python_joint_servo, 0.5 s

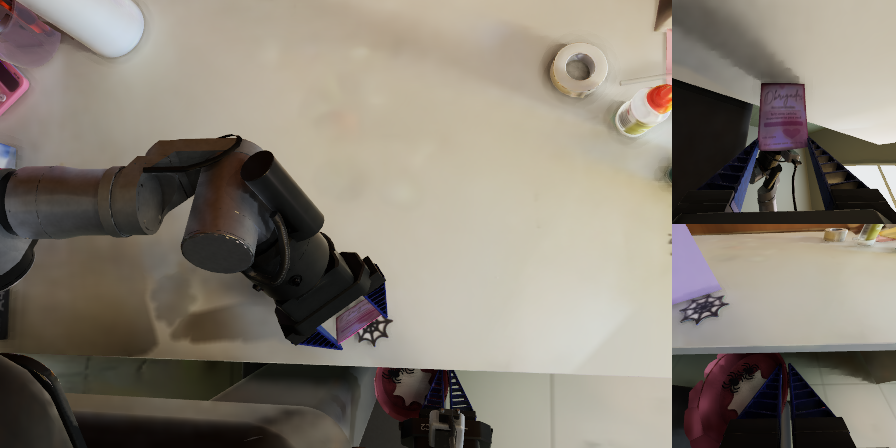R joints 47 -28 39 -80 -42 -47 -114, 26 -242 -48, 85 1 -53, 1 -100 0, 11. L joints -59 18 -73 -96 82 68 -29, 100 -129 87, -46 -34 -82, 59 -80 0, 70. Camera 176 -210 842, 7 15 -99, 1 -99 -15
right.servo_j([0.819, -0.486, 0.679, -1.395, -0.730, -0.817, -1.984])
right.gripper.move(0.011)
left.servo_j([-1.022, 0.314, -1.283, -1.684, 1.434, 1.189, -0.499])
left.gripper.move(0.070)

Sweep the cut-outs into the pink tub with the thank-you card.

right.gripper.move(0.000)
left.servo_j([-1.005, 0.251, -1.330, -1.726, 1.340, 1.152, -0.631])
left.gripper.move(0.030)
